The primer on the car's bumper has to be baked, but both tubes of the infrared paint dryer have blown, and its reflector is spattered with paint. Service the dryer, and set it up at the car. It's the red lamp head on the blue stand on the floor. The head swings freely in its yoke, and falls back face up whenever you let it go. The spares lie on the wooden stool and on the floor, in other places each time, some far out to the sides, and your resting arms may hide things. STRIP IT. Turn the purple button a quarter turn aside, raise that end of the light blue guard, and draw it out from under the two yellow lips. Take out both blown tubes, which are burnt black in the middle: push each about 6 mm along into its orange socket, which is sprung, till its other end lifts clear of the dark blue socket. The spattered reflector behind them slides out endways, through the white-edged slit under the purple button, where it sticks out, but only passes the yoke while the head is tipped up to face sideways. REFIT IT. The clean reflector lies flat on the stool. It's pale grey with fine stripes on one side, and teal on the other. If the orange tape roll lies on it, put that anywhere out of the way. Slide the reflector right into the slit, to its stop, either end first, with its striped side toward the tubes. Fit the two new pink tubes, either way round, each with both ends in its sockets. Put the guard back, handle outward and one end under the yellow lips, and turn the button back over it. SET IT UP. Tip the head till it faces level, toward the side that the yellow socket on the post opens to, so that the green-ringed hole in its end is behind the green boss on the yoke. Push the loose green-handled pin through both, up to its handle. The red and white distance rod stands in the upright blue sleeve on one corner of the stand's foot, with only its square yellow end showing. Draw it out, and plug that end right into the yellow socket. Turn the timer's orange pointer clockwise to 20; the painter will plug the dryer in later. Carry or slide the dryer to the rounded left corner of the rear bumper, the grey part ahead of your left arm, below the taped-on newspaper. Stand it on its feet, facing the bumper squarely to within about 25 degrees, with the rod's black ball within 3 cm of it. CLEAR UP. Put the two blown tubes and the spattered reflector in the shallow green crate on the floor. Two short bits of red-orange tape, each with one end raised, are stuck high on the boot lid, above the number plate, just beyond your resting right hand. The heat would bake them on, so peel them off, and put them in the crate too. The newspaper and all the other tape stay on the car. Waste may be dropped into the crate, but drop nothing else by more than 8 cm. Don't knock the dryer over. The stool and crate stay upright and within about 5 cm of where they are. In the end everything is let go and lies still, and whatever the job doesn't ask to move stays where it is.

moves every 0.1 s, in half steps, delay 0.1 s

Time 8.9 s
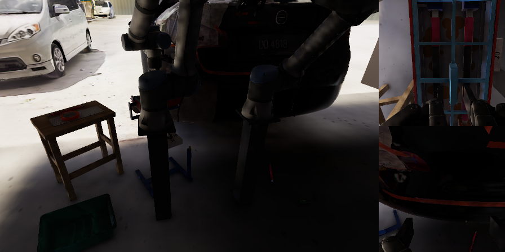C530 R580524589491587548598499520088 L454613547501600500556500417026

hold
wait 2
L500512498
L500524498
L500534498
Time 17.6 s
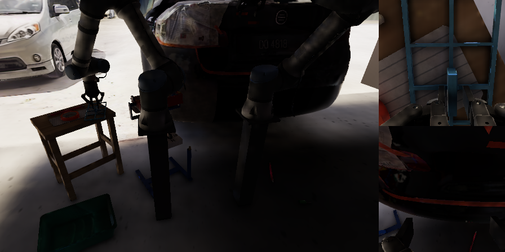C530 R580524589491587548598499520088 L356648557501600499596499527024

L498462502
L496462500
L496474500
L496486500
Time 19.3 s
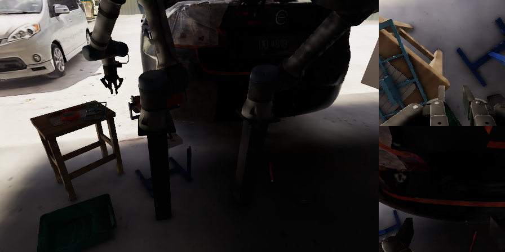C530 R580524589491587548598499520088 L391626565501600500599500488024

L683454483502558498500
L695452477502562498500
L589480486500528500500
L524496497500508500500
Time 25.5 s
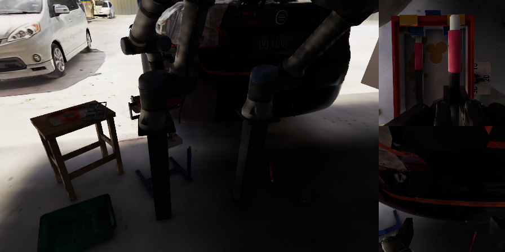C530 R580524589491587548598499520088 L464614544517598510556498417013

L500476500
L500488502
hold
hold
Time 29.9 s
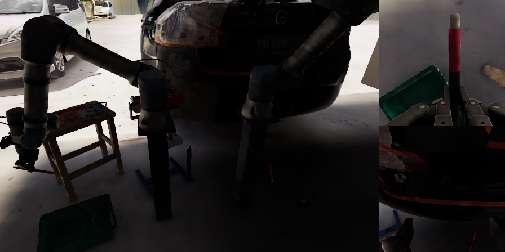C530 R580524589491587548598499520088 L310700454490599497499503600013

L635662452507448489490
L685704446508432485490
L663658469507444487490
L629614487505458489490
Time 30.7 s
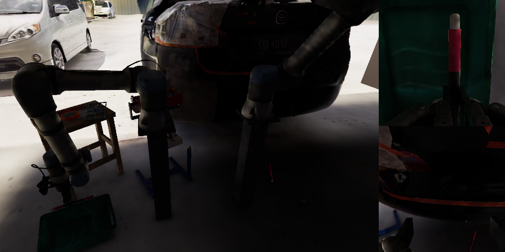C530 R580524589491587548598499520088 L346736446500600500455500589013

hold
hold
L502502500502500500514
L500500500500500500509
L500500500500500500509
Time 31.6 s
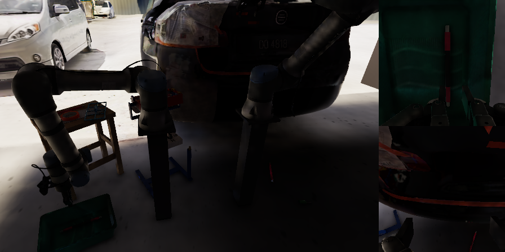C530 R580524589491587548598499520088 L346737446500600500455500589022

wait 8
L496494500
L485476506500506500500
L469446512500514500500
L450410518500522500500
L439382527498526500500
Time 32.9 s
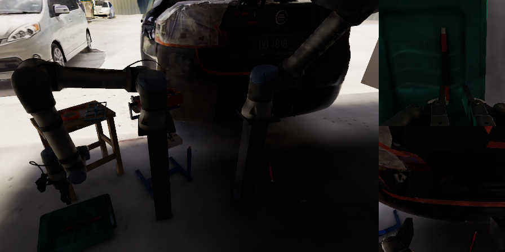C530 R580524589491587548598499520088 L343731447501600500460500592022

L434356540498532502500
L436334554496538502500
L445316567498542502500
L457302580496546500500
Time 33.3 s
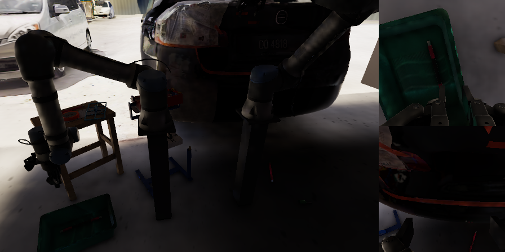C530 R580524589491587548598499520088 L333706455500600499479501598022

L476292591496548500500
L496286599496550500500
L516288605498548502500
L539294606498548502500
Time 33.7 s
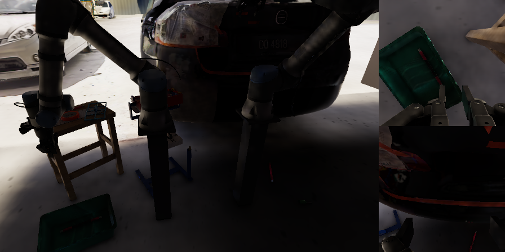C530 R580524589491587548598499520088 L330669471500600497509503600022

L558308604496548502500
L574322598496548500500
L585340587496546500500
L591360576498542500500
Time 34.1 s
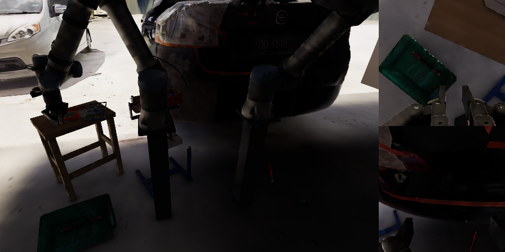C530 R580524589491587548598499520088 L340636490498600496538504592022

L592384564498536502500
L585404553498530502500
L573426542498526502500
L556446528498520500500
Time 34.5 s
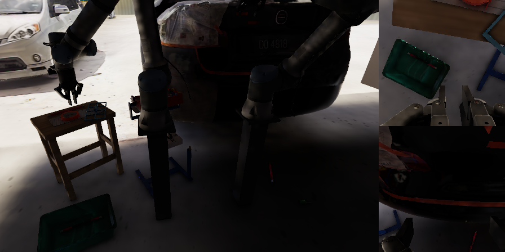C530 R580524589491587548598499520088 L356615501497600496557505582022

L536468516498512500500
L515484506
L504496502
hold
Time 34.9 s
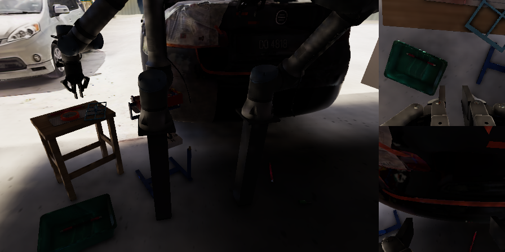C530 R580524589491587548598499520088 L362610504497600495563506577022

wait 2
L505500509500506500500
L520502536500518500500
L545506573500540498500
L575510608502560498500
L604512631502576498500
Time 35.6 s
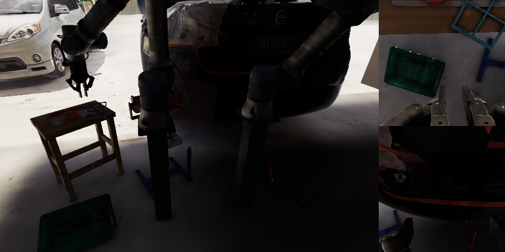C530 R580524589491587548598499520088 L369611514497600496577505563022

L634516643502590498500
L658516645502600496500
L681518636502606496500
L697518618502610496500
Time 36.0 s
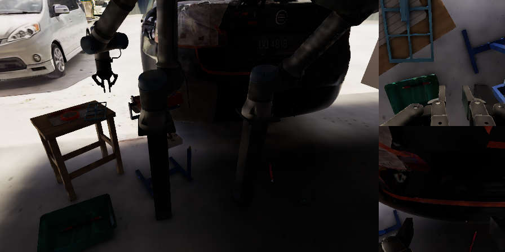C530 R580524589491587548598499520088 L392614536497600498599503517022

L707520597500610498500
L704518571500606496500
L695518548500598496500
L672514524502588496500
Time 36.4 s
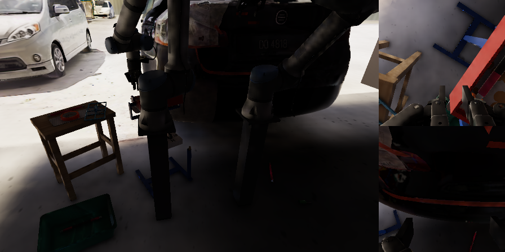C530 R580524589491587548598499520088 L432617554499600499584500445022

L646514509502574498500
L609508501502556498500
L568506500500534500500
L530502500500514500500
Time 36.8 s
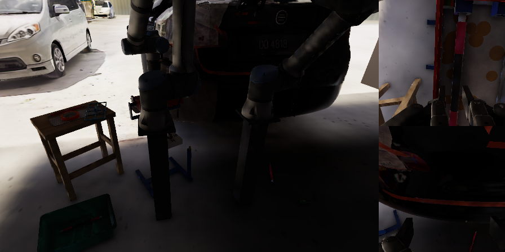C530 R580524589491587548598499520088 L452619555500600500559500419022

L508500499
hold
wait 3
L500512500
L500524500
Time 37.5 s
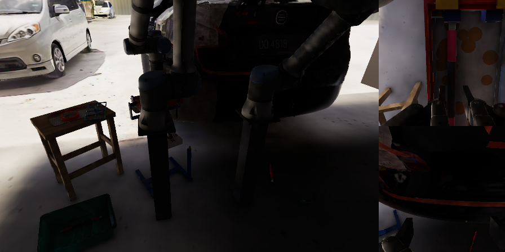C530 R580524589491587548598499520088 L455620555500600500556500417022

L500534500
L500534500
L500534500498500498500
L500534500
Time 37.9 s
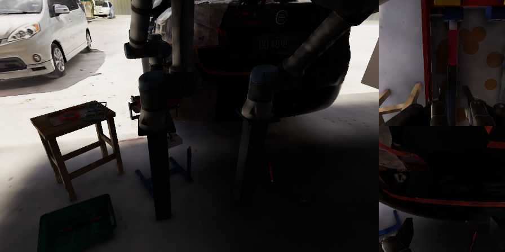C530 R580524589491587548598499520088 L455626555500600500556500417022

L502534500
L502534502
L502522500500500500478
L500510500500500500478
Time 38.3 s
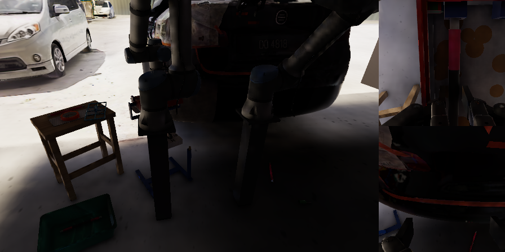C530 R580524589491587548598499520088 L455631555501600499556499417022

L500500500500500500478
L500500502500500500487
L500500502500500500487
L500500502500500500487
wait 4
L498500496
L493500495
L491500493
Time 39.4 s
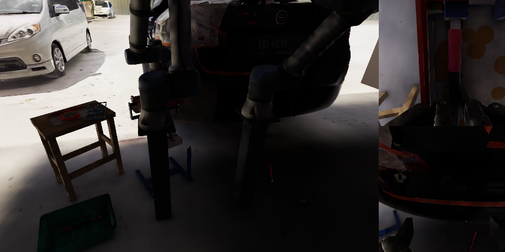C530 R580524589491587548598499520088 L455631555501600499556499417013

L491500495
L496500496
hold
L500492498503500494490
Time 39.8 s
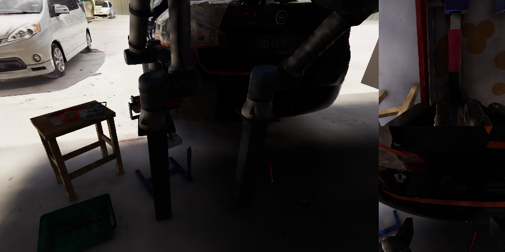C530 R580524589491587548598499520088 L454632554501600499556499417013

L500484498507500489490
L498478498510500485490
L498480500512500484490
L504484504510500485490
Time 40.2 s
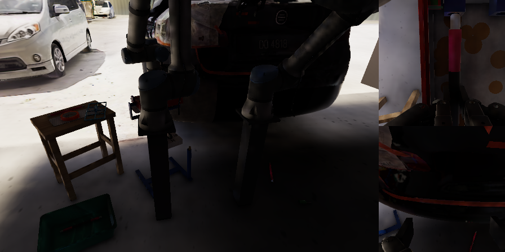C530 R580524589491587548598499520088 L453628554509600504556499417013

L511486507509500489490
L517488510505500491490
L516486512505500491490
L511480507503500494490
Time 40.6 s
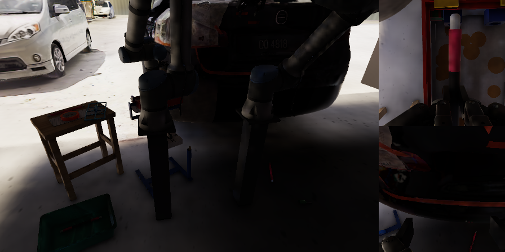C530 R580524589491587548598499520088 L456626555516598508556498417013

L502472504
L498466500
L498466502
L500466502
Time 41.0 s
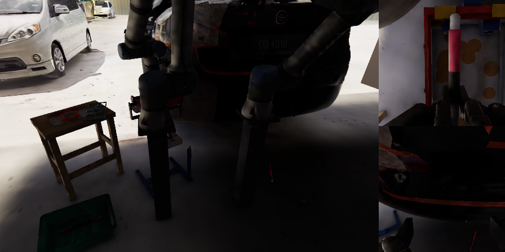C530 R580524589491587548598499520088 L457621556517598509556498417013

L500476502
L500476500
L500472500
L498464500
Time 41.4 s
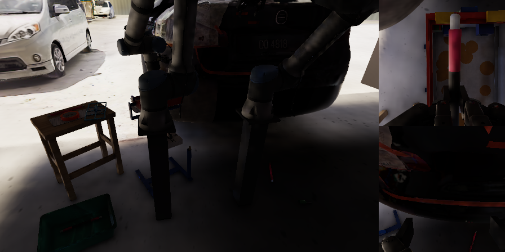C530 R580524589491587548598499520088 L457617556517598509556498417013

L498464500
L498466500
L498476502
L498488502
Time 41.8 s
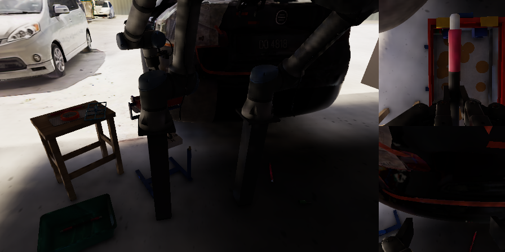C530 R580524589491587548598499520088 L457610556517598509556498417013

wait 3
L489500505500496500490
L456498517500484500490
L407498533502464502490
L350496546502446502490
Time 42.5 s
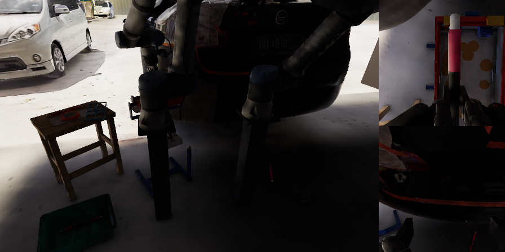C530 R580524589491587548598499520088 L450610559516598511563499422013

L300500546504430502490
L250504533504416502490
L213514507506406501490
L183522473506398501490
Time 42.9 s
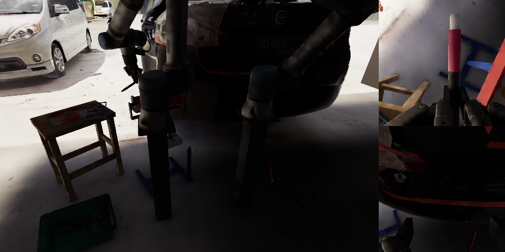C530 R580524589491587548598499520088 L408610565506598520592502461013

L289518468504432502490
L281524437504430502490
L257534400506420501490
L279530405506428501490
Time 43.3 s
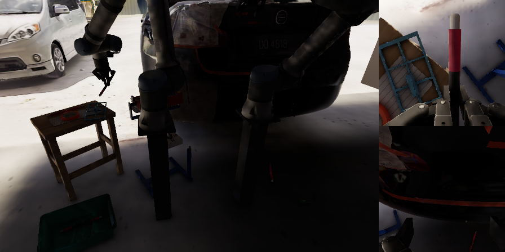C530 R580524589491587548598499520088 L371614557496597523600503502013

L297538379506430501490
L292544343506426503490
L314540355506434501490
L345542345506438501490
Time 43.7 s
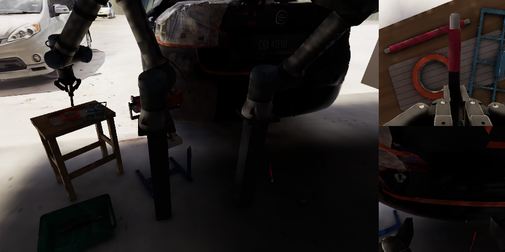C530 R580524589491587548598499520088 L329621533484596522587503549013

L355546326506436503490
L369542340506442503490
L402540352506452503490
L419538360506458501490
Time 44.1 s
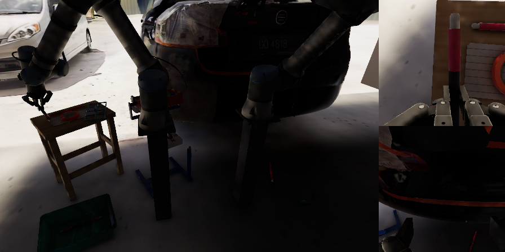C530 R580524589491587548598499520088 L305628505475595519564502577013

L410544335506450503490
L450530397504470502490
L481514454502486502490
L495504489
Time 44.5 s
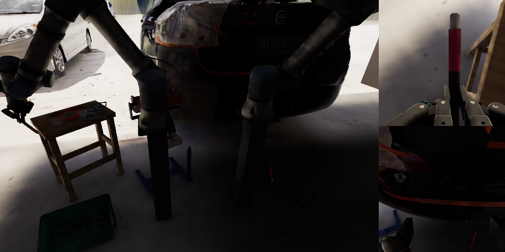C530 R580524589491587548598499520088 L293633483469594515545501589013

hold
hold
hold
L501518490500496498490
L506562463499486494490
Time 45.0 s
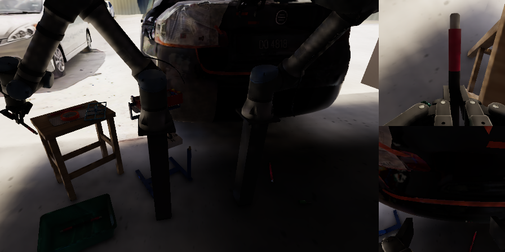C530 R580524589491587548598499520088 L293634483469594515544500590013

L515624424501472488490
L535684387500458482490
L563730366501448478490
L594760358501440474490
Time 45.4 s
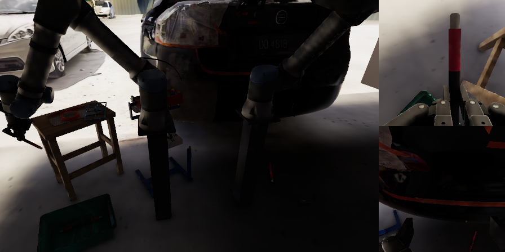C530 R580524589491587548598499520088 L298662465475597509523497597013

L572674407502460484490
L593674415500456482490
L619684418500452482490
L610668427500456482490
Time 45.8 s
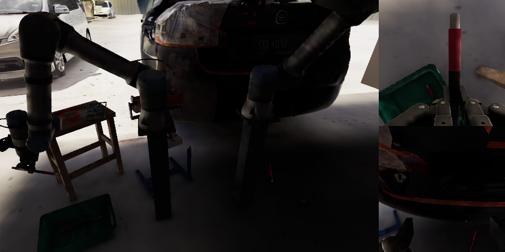C530 R580524589491587548598499520088 L316698447486599503492496600013

L619652446500460484490
L628644457498460484490
L668676454500450480490
L636628474498462484490
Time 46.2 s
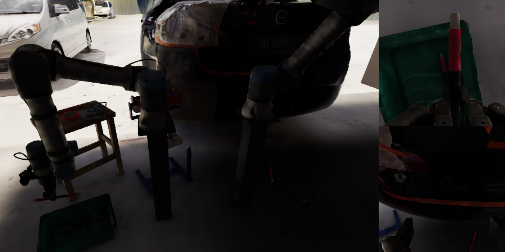C530 R580524589491587548598499520088 L336723439494600501469497595013

L589580490499476490490
L542536495500488496490
L512510499
hold
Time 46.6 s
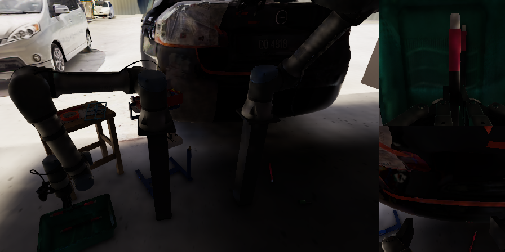C530 R580524589491587548598499520088 L350737437500600500455500590013

hold
hold
L500500502500500500514
L500500502500500500509
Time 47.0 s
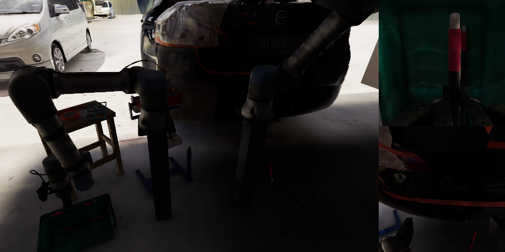C530 R580524589491587548598499520088 L350737437500600500455500589013

L500500500500500500509
hold
hold
hold
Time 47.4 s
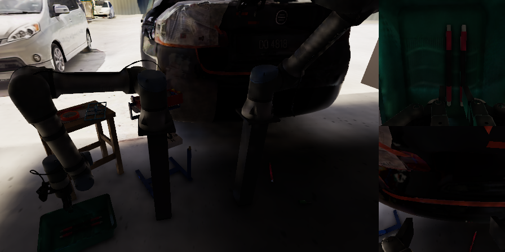C530 R580524589491587548598499520088 L350737437500600500455500589022

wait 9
R502504502
R507518509496506500500
R516542520490512503500
R530568531485520506500
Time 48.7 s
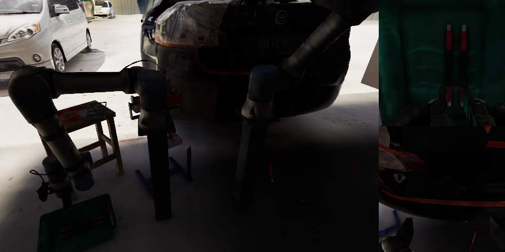C530 R581527591492588546599500517088 L350737437500600500455500589022

R545590539481526508500
R561612541477532511500
R579632541471538513500
R596652533470542518500
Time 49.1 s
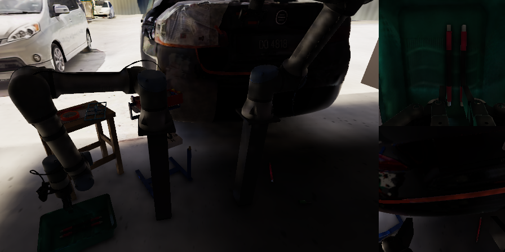C530 R591545598494593535600507498088 L350737437500600500455500589022

R613668521468548520500
R627682501469552524500
R639690480467558528500
R644696455470562534500
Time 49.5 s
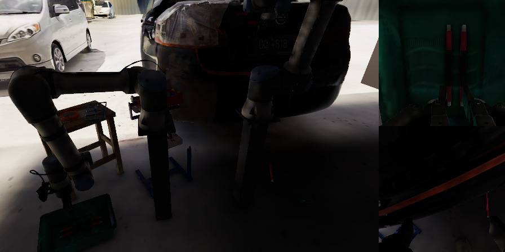C530 R610572600490597521594516470088 L350737437500600500455500589022

R643698431472564537500
R634694406474566539500
R619688383477568541500
R599678366479570543500
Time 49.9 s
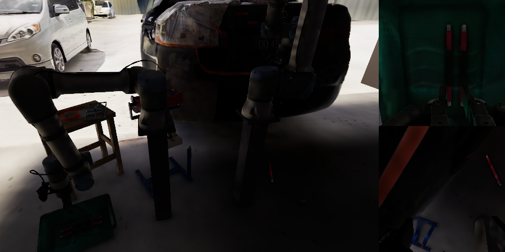C530 R635607588474596511569527432088 L350737437500600500455500589022

R578664356485568544500
R555648353487568544500
R533632353491566543500
R512614362495564541500
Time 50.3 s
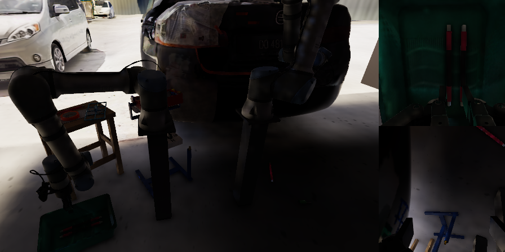C530 R649639559452586519520532407088 L350737437500600500455500589022

R495596374498560536500
R485580389500556532500
R477564404500550530500
R475550422501544526500
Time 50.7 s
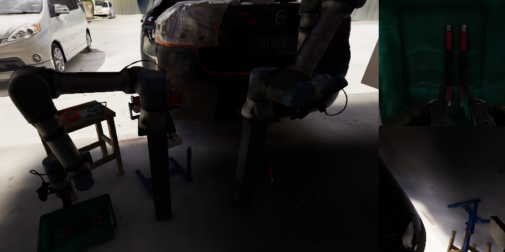C530 R648653540445576535484532407088 L350737437500600500455500589022

R475536441503534522500
R481526458502526516500
R487514475501516510500
R495506489500508504500
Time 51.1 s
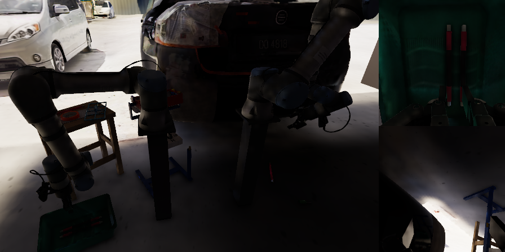C530 R645659530445569548461529413088 L350737437500600500455500589022

R498502496
hold
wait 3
R502506502500498498500
R513524509501490492500
